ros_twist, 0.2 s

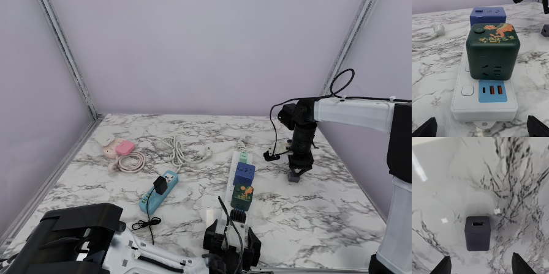R 350 -324 63, -3 -15 -99, 98 -20 1, 56. L 149 -82 38, 92 -20 -33, -22 -97 -2, 88. Camera -90 1 575, 76 -1 -65, 0 -100 2

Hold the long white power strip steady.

right_twist: {linear: {x: -0.012, y: 0.048, z: 0.105}, angular: {x: 0.73, y: -0.18, z: -0.05}}
right_gripper: {position: 0.063}
left_twist: {linear: {x: 0.000, y: 0.002, z: -0.003}, angular: {x: 0.00, y: 0.00, z: 0.00}}
left_gripper: {position: 0.089}
